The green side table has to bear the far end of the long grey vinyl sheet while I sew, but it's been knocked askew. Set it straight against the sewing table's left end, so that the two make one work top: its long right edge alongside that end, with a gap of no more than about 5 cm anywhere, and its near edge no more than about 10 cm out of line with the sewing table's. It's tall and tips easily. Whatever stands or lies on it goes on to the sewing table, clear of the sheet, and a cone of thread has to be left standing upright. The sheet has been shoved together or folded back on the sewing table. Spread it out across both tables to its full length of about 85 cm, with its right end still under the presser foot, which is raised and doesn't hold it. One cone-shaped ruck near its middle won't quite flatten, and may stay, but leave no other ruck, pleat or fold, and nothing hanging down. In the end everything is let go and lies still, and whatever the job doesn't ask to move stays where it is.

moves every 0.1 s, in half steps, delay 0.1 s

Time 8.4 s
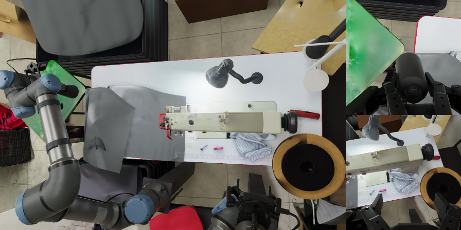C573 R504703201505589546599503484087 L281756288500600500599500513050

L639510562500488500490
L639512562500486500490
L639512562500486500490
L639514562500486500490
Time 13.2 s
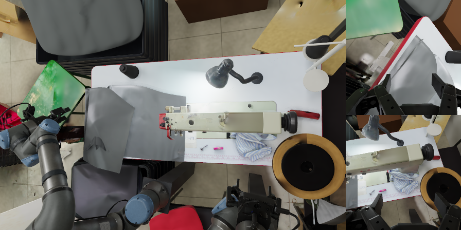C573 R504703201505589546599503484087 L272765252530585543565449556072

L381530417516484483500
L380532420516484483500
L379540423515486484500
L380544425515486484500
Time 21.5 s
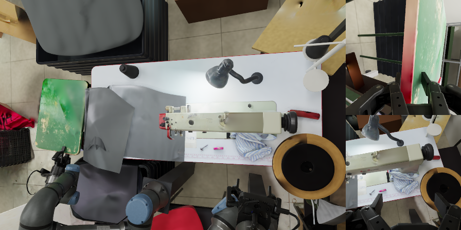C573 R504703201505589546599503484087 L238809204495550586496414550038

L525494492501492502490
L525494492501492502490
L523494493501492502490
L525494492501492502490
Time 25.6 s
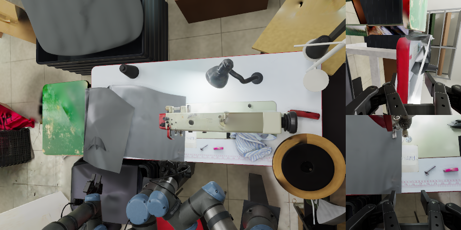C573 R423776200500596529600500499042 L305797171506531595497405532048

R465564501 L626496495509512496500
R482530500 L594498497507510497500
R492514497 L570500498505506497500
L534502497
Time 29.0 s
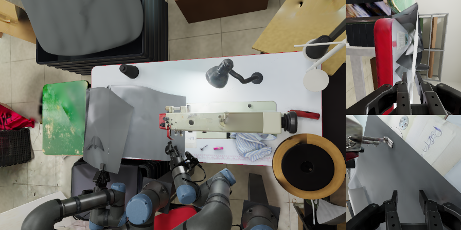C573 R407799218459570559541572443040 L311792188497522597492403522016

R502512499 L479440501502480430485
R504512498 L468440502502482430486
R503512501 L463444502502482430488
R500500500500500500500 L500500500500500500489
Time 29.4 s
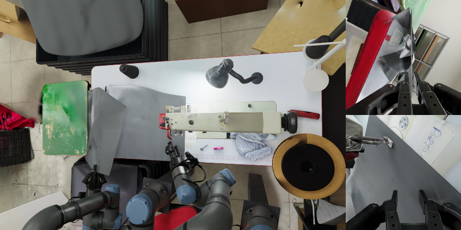C573 R408799217459570558541571443040 L306780188496523597444419516009

R500500500 L500500500500500500491
R503498496 L504506500500502504491
R500502500 L487484502500496482491
hold
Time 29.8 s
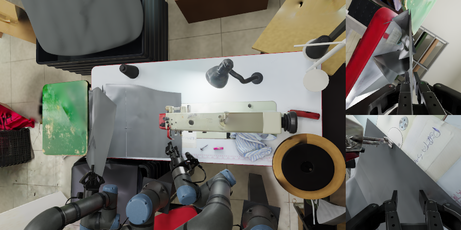C573 R408798217459570559541572443040 L306780188496522597444419516009

hold
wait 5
R500502500
R500504500
R498504501
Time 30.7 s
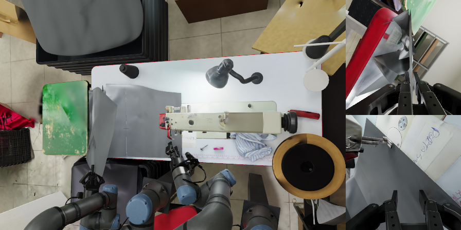C573 R408799217459570559541572443040 L305780188496523597444419516009

R503504501
R504504500
R511504499
R515504499
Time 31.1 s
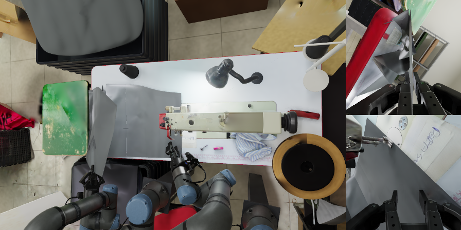C573 R408799217458569559540572444040 L305780188496523597444419516009

R520504499
R521504497
R519504498
R517504498
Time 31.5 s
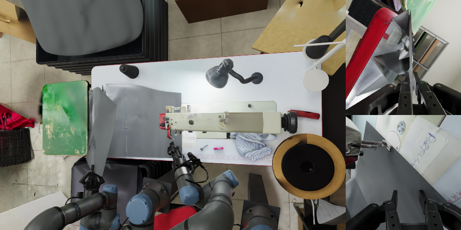C573 R411799217458569559540572444040 L305780188496523597444419516009

R513504500
R511504499
R506504499
R504502500
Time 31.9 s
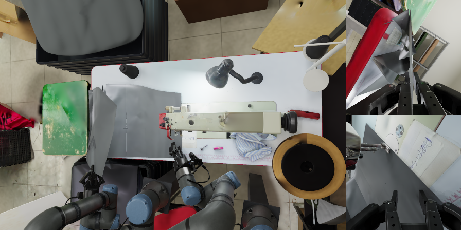C573 R412799217458569559540572444040 L305780188496523597444419516009

R504502500
R504502500
R504502500
R503502501
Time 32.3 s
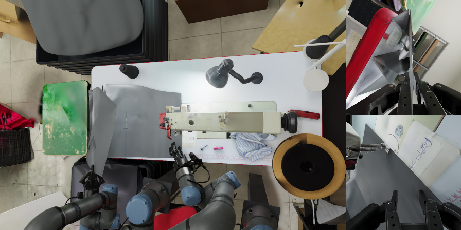C573 R412799217458570559541572444040 L305780188496523597444419516009

R503502501
R503502501
R503504501
R503504501
R503502501
R504502500
R504502500
R503502501
R503502501
R503502501 L496490500500498491491
R503502501 L489482501501498484491
R503502501 L476466500501494466491
R503504501 L467458500503494456491
R503502501 L455448499504492443491
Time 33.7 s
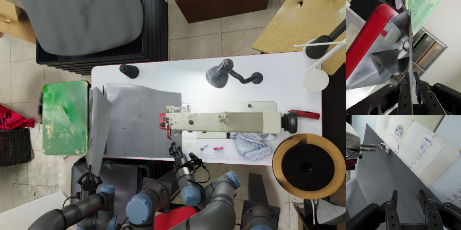C573 R412799217458570559541572444040 L303776188497523597433428515009

L449450500505494440491
R503502501 L441454502503494437491
R503504501 L439462503502494435491
R503504501 L435472502500496431491
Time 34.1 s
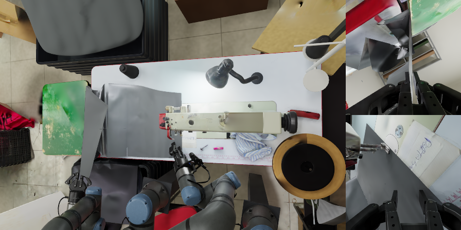C573 R412799217458570559541572444040 L292766189502521598407464510009

L432480502498496432491
R503502501 L429492501498496432491
R503502501 L429504501498494432491
R503502501 L429518501498496432491
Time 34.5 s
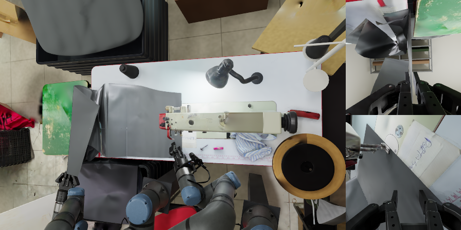C573 R412799217458570559541572444040 L279764189508519598401508507009

R503504501 L432528502497496433491
R503504501 L434538501496496431491
R503502501 L436544502495494429491
R502502499 L443552501494494432491
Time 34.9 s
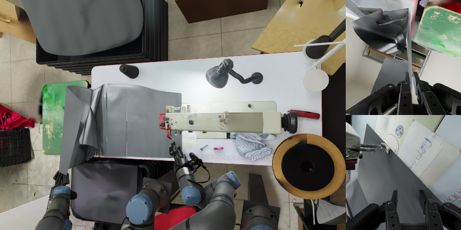C573 R412799217458569559540572444040 L266770189514516598414550504009

R502502499 L447556501494494436491
R503500501 L456562501493496439491
R503496501 L461564501494496441491
R500490500 L470564501494496445491
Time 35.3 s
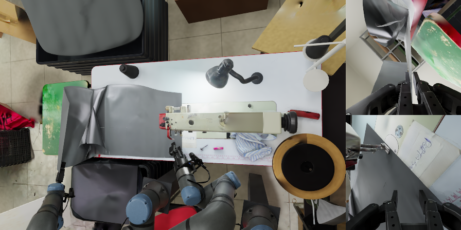C573 R412799217459570558541572443040 L258781190517514597440580499009

R496486500 L475562499494496450491
R491486500 L482558500494496454491
R485488501 L484558499492496455491
R485492501 L489552501494494461491
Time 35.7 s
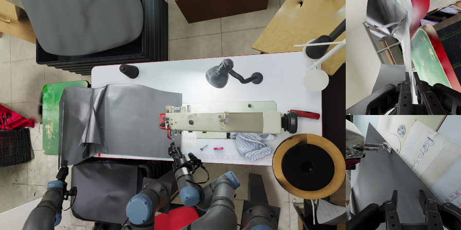C573 R411797217459570558541571443040 L254791190519513597467594494009

R487494502 L491548500494496465491
R494496501 L496536500497496475491
R496496502 L497530499497498479491
L500518500498498487491
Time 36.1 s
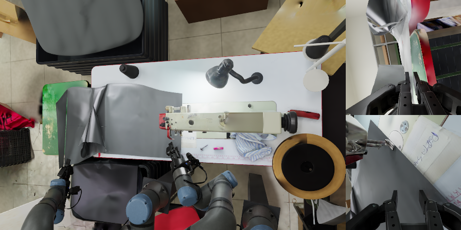C573 R409797217459570558541571443040 L252798190518512597485598490009

L500514500498500492491
L499508498
L499506498
L502504499
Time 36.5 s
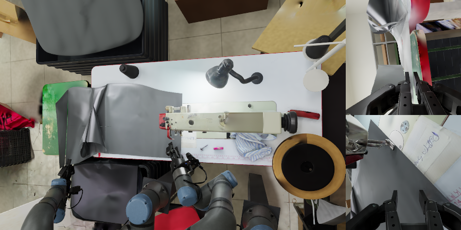C573 R409796217459570558541571443040 L252799190519512597489599490009

L502504499
L502504499
hold
hold
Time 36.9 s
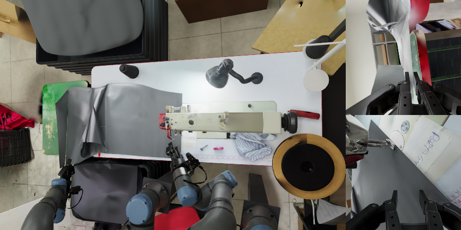C573 R409796217459570558541572443040 L252799190519512597489599490009

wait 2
L502500499502500499491
L502500499504502498491
L502498499508504498491
L502498499510504497491
L504498498508506498491
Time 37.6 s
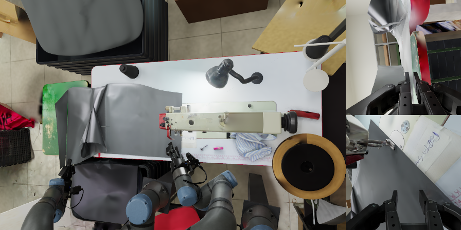C573 R409796217459570558541572443040 L253800190521508597490599494009

L504498498504506498491
L504498498502506499491
L504498498502506499491
L504498498
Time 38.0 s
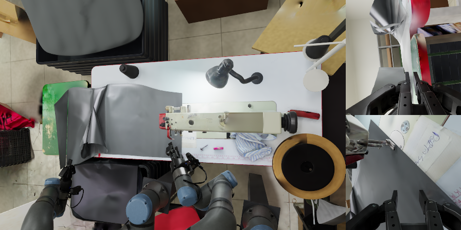C573 R409796217459570558541572443040 L254800189525506597490599496009

L504498498502504499491
hold
L500498500500504500491
hold
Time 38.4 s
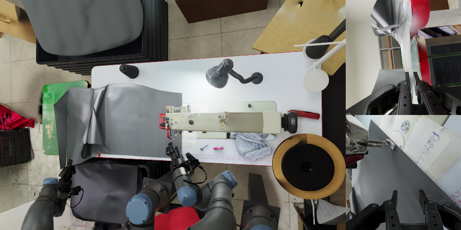C573 R409796217459570558541572443040 L254800189527506596490599497009

hold
hold
hold
hold
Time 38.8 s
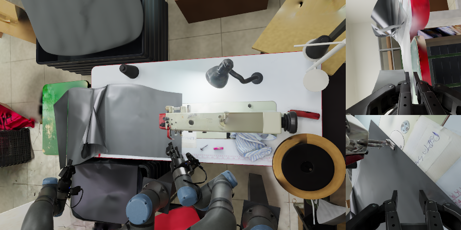C573 R409796217459570558541572443040 L254799189527506596490599496009

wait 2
L509500500
L517502498
L521502499
L521500497
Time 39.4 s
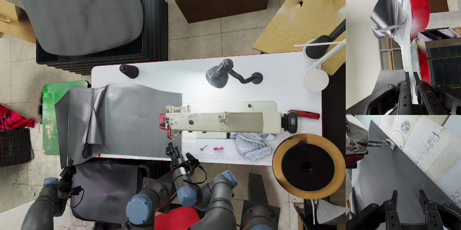C573 R409796217459570558541572443040 L256800189528506596490599496009

L520500495
L520500495
L518500496
L519500498
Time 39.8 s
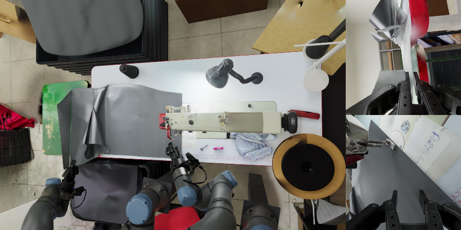C573 R409796217459570558541572443040 L260800188528506596490599496009

L512498497
L505498497
hold
hold
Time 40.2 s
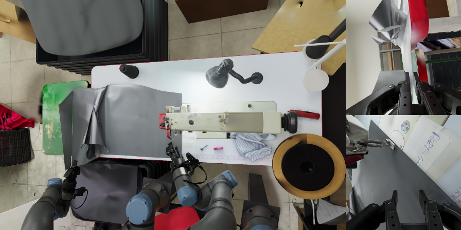C573 R409796217459570558541572443040 L262801188528506596490599496009

hold
L506496488501496502491
L514496478
L518498469500494500491
L519498471498494501491
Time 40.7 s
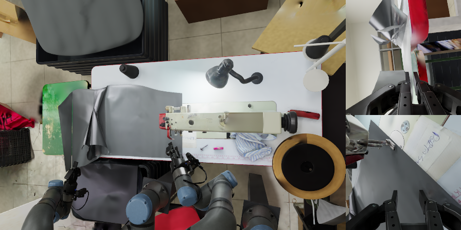C573 R409796217459570558541572443040 L264800185526506596490599497009

L518498469498492501491
L519498471498492501491
L520498468500494500491
L521498470498494501491
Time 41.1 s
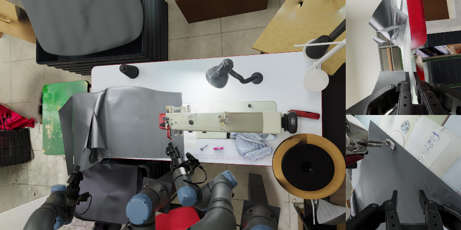C573 R409796217459570558541572443040 L267800180522507597490599495009

L519498471498494501491
L518498473497494499491
L512498483
L505498493
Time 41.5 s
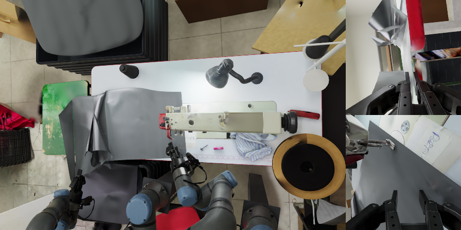C573 R409796217459570558541572443040 L271800175518508598490599494009

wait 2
R500506500
R500512500
R500514500
R500514500
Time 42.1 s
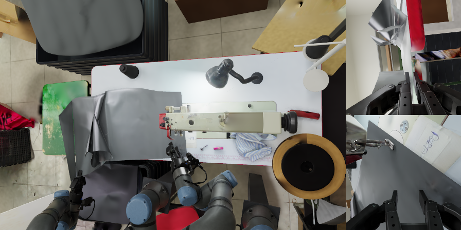C573 R409797217459570559541572443040 L271800175518508598490599494009

R500510500
R502510499
R500506500
R500506500
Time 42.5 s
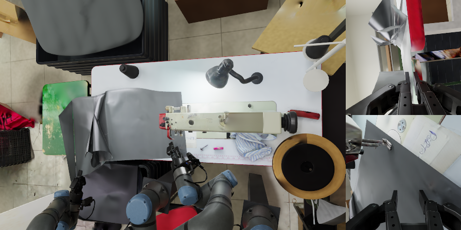C573 R409799217459570559541572443040 L271800175518508598490599494009

R500504500 L489502510
R502504499 L477502518500504500491
R502504499 L469502524
R502504499 L469504524501506497491
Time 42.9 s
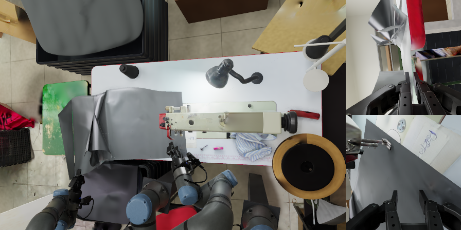C573 R409799217459570559540572443040 L268800177519508598490599494009

R502504499 L472504525501506497491
R502504499 L468504526501506497491
R502504499 L472504525
R502504499 L470506525501504497491
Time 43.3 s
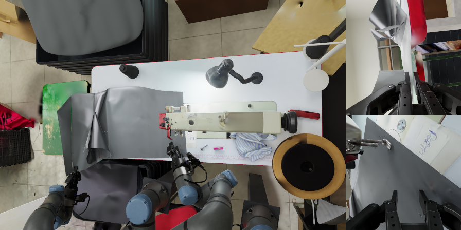C573 R409799217459569559540572443040 L262800182523508597490599494009

R502504499 L470506525502506499491
R502504499 L468506526502506499491
R502504499 L471504523499506498491
R502504499 L473504522
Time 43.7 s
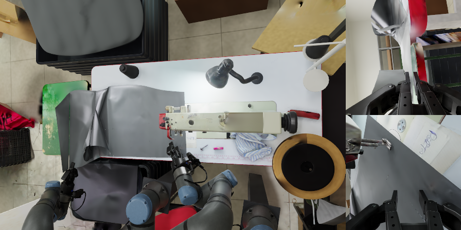C573 R409799217459569559540572443040 L257800185526507596491599495009

R502504499 L482506513499504498535
R502504499 L492510506500500500535
R502504499 L496512502500500500535
R502504499 L496512502500500500523
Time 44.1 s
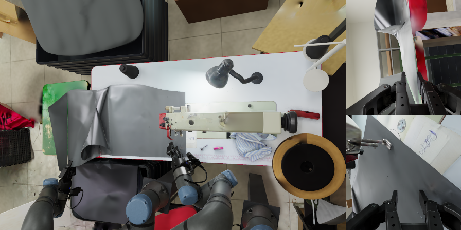C573 R409799217459569559540572444040 L254801188527507596491599495028

R502504499 L483508497501500497508
R502504499 L472508493500500496500
R502504499 L462506490499500494500
R502504499 L462506490499500494500
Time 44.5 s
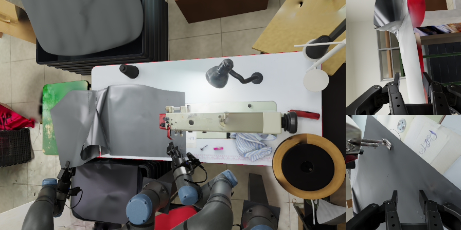C573 R409799217459569559540572444040 L250802187527507596493600495042

R502504499 L462506490499500494495
R502504499 L464506490499498494495
R502504499 L464506490499500494494
R502504499 L464506490499500494500
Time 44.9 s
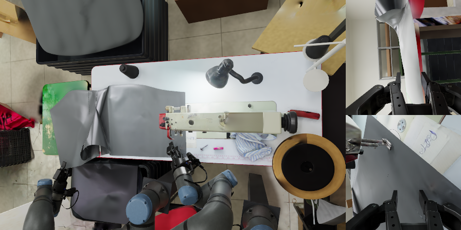C573 R409799217459569559540572444040 L243802185527506596496600494037

R502504499 L477506493500500496483
R502504499 L492504497499498498484
R502504499 L502502499499500498465
R502504499 L500500500500500500479
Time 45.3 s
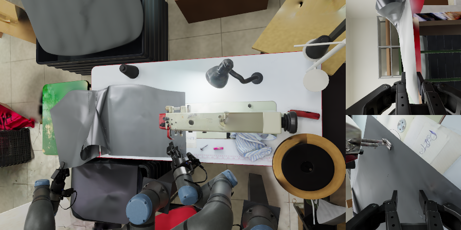C573 R409799217459569559540572444040 L240803184527506596498600494019

R502504499 L500498500500500500481
R502504499 L500500500500500500491
R502504499 L500500500499500498491
R502504499 L498498501500500500491
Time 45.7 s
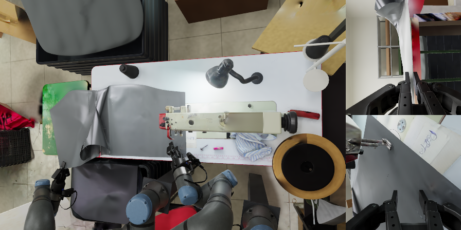C573 R409799217459569559540572444040 L240803184527506596498600494009

R502504499 L500500500
R502504499
R502504499
R502504499
R502504499
R502504499
R502504499
R502504499
R502504499
R502504499
R502504499
R502504499 L500502500500500500540
R502504499 L500506500500500500540
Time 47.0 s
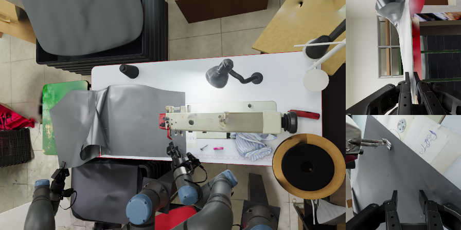C573 R409799217459569559540572444040 L240802184527506596498600494009

R502504499 L500508500500500500540
R502504499 L500512500500500500528
R502504499 L494510478500500500517
R502504499 L487506455
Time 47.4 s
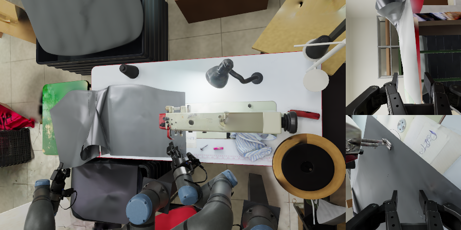C573 R409799217459569559540572444040 L239803184527506596498600494049

R501484497 L482500429
R501464497 L481500423
R511432481500500500514 L482474426490506503511
R522416467500500500513 L485450436481514507511
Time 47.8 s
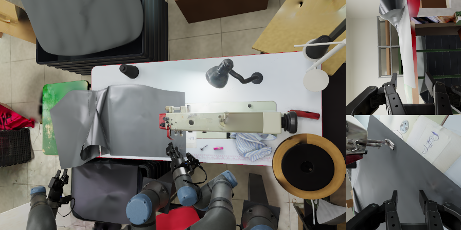C573 R409795216459570558541571443040 L236802172528507596498600493052

R533414449500500500532 L488412452467524514522
R535424443500500500520 L490394460459528517512
R529446450500500500526 L492406475463524515517
R520458464500500500514 L494432483474518510506
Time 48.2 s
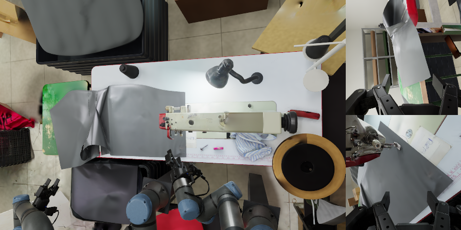C573 R415781208459570558541571443069 L234787163539529587487596474074

R510480484500500500507 L497470493487508506505
R505490493 L499486498495504503500
hold
hold
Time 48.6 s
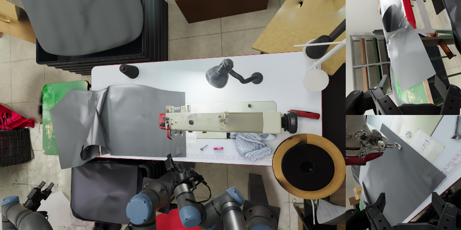C573 R417777204459570558541571443080 L234780161543538582482593467080

hold
hold
hold
hold
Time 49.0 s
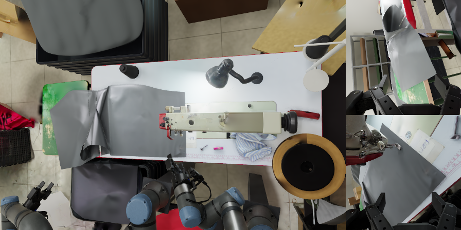C573 R417777204459570558541571443080 L234780161543538582482593467080

hold
hold
hold
hold
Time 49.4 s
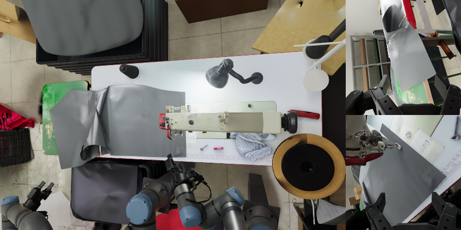C573 R417777204459570558541571443080 L234781161543538582482593467080

hold
hold
hold
hold
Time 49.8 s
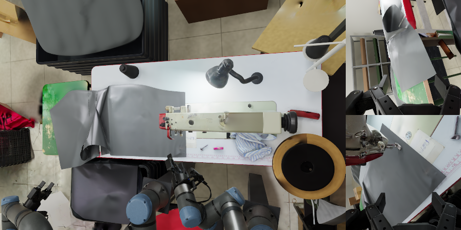C573 R417777204459570558541571443080 L234781161543538582482593467080

done
